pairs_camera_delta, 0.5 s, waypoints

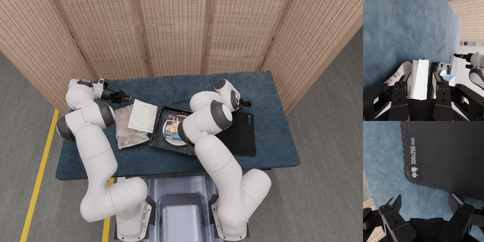R 398 -80 1368, 59 36 73, -81 19 56, 77. L -350 -139 1360, 88 20 43, 48 -44 -76, 36. Camera 1209, -2 -47 -88

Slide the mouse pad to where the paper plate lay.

R: position x=-8 y=+23 z=-2 rotation rx=-0.8 ry=-1.3 rz=-0.3 grip=-1 | L: position x=+0 y=+0 z=+0 grip=+1
